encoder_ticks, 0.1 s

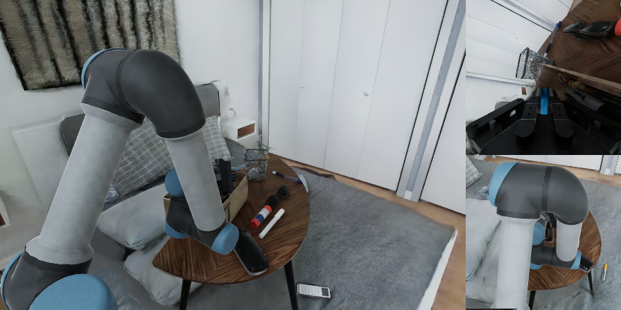R joints -181 -53 133 -234 -84 68, 595 145 100, 90 8 -44, -38 -37 -85, 12. Camera -48 -365 599, 71 55 -45, 59 -81 -6
-15,1449,3556,-614,1090,2820,12

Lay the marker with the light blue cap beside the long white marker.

-27,1419,3566,-595,1101,2815,0
